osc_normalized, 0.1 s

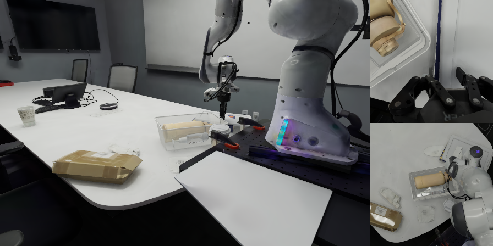R 425 -349 63, -1 2 -100, 41 -91 -2, 55. Camera -113 623 431, 61 -72 -33, -76 -64 0

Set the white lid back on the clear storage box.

[0.000, -0.001, 0.002, 0.001, 0.010, -0.002, -0.23]
